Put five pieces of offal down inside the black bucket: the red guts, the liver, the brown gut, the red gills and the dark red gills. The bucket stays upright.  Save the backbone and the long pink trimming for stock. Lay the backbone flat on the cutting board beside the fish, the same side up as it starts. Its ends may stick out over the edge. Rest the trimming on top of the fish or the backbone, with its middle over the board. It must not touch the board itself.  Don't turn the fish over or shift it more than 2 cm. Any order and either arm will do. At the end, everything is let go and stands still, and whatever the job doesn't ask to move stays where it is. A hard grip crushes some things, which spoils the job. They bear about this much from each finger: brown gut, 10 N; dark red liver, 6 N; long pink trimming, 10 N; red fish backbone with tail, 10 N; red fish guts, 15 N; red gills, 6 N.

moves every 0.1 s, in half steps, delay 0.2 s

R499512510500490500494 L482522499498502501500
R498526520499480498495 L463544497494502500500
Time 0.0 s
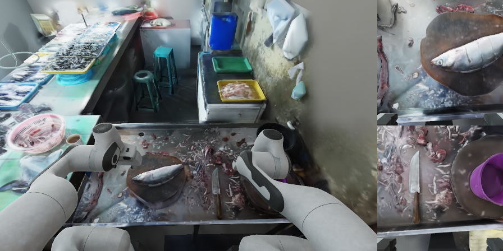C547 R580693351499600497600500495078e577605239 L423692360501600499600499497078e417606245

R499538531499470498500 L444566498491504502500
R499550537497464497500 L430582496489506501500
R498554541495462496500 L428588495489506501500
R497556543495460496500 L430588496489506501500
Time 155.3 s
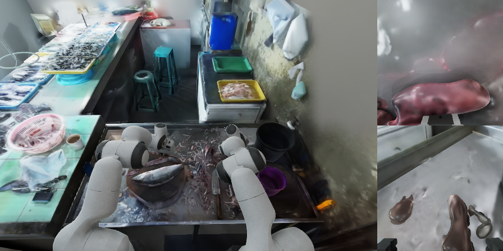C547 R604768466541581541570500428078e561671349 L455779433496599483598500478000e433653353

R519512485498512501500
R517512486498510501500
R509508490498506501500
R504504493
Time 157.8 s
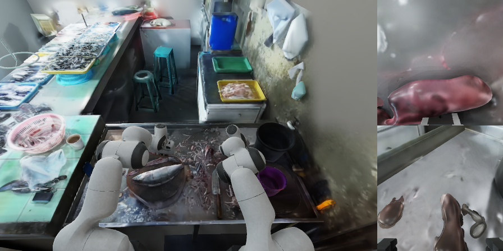C547 R606769465543582538566500425078e561672349 L456780434497599483598500478000e433655354

L520534560
L520536558
L519536554
L519536548
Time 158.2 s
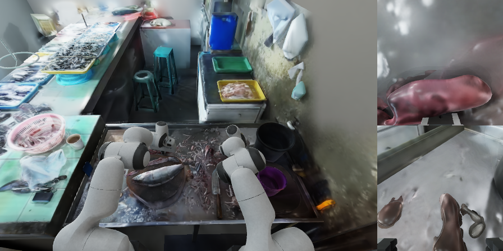C547 R606769465543582538566500425078e561672349 L457780440497598483598499479000e434659355

L516536538
L515536534
L516536532
L515536534
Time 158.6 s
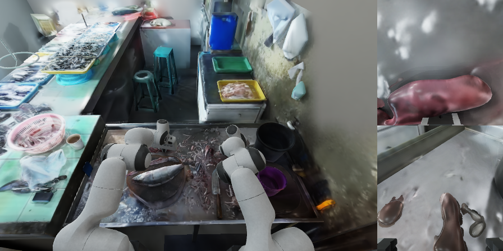C547 R606769464543582538566500425078e561672349 L458781444497598483598499479000e434664356

L515536534
L514536529
L513536525
L511536518
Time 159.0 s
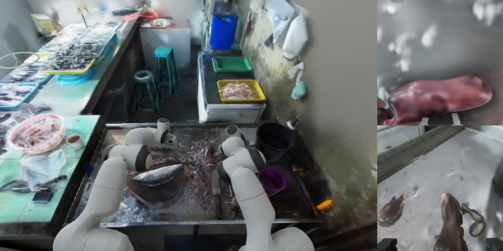C547 R606769464543582538566500425078e561672349 L459781446497598483598500479000e435666357

L510536516
L511534514
L500500500
hold
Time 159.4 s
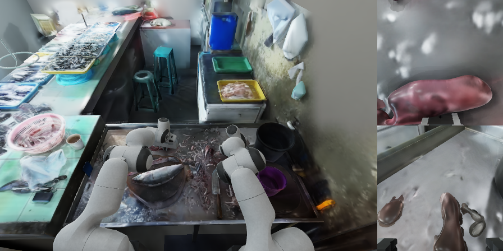C547 R606769464543582538566500425078e561672349 L459781447497598483598500479000e435668357

hold
hold
hold
hold
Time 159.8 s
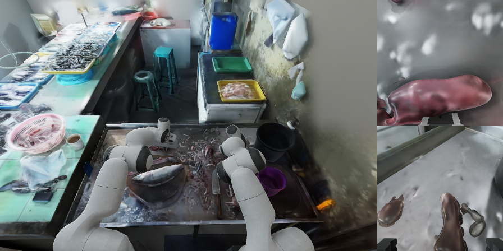C547 R606769464543582538566500425078e561672349 L459780447497598483598500479000e435668357

hold
hold
hold
R503502503500500500490
R508506507500500500490
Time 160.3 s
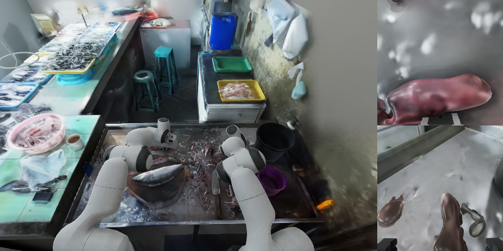C547 R606769464543582538566500425078e561672349 L459781447497599483598500478000e435667357

R512508510
R514510515
R513512519501502498500
R514514523
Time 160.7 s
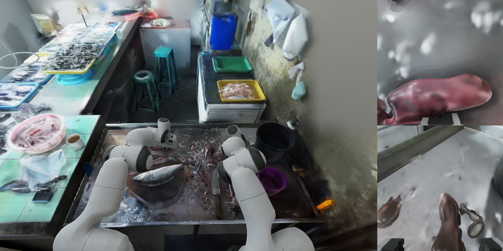C547 R607770464542583537566500425066e562672350 L459781447496599483598500478000e435667357

R513516525
R510520524
R511524524
R511526524
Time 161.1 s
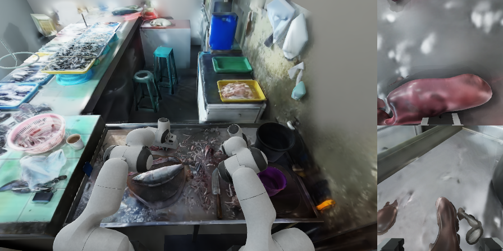C547 R609769465543583537565500424066e564673350 L459781447496599483598500478000e435667357

R513526525
R513526525
R513528527501500498500
R511528526
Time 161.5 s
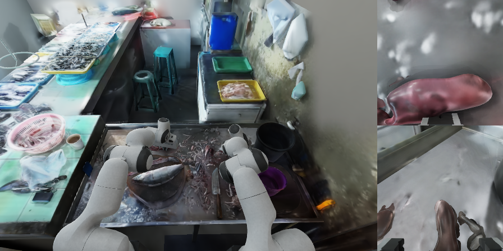C547 R611771466543583537565500424066e566675351 L459781447496599483598500478000e435667357

R511528526
R511528526501500496500
R508524523
R504528522
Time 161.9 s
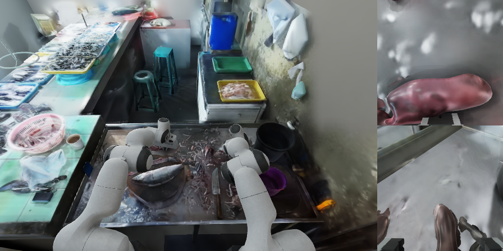C547 R613772468543583536564500423066e568678351 L459781447496599483598500478000e435667357

R502530520
R501534517
R501536517
R500536515
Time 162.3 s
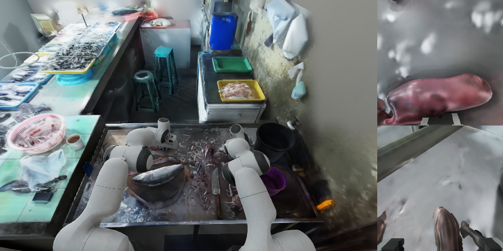C547 R614774469543583536564500423066e569680351 L459781447496599483598500478000e435667357

R498534514
R498532514
R496530513
R496528513
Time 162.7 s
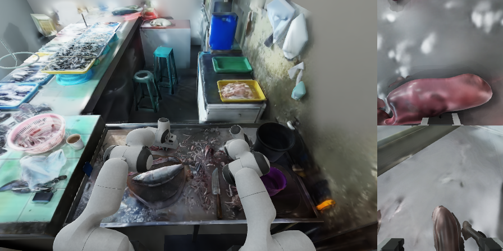C547 R615777469543583536565499424066e570683351 L459781447496599483598500478000e435667357

R496526513
R495524511
R495524511
R495524511
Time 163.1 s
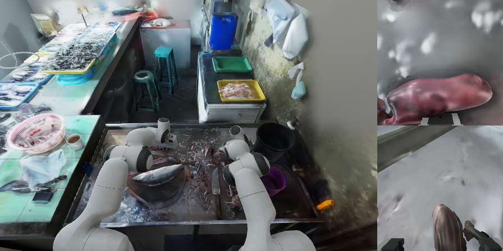C547 R615778470543583536565499424066e571685351 L459781447496599483598500478000e435667357

R495524511
R497524511
R497524510
R495524509
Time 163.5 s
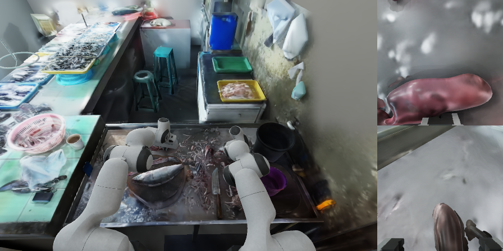C547 R615779470543583536565499424066e571686351 L459781447496599483598500478000e435667357

R495524509
R495524511e517530499
R495524511e519530499
R495526509
